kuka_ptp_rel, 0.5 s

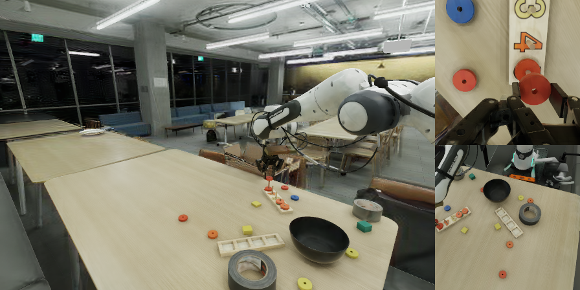R joints -15 46 -13 -72 10 119 7, 694 -297 82, 0 0 -100, 58 82 0, 36. Camera 189 554 508, 69 -68 -26, -71 -71 -1

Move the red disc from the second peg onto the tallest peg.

PTP_REL {A1 0.07, A2 -0.19, A3 -0.03, A4 -0.33, A5 -0.01, A6 0.14, A7 0.00}
GRIP(20.3)
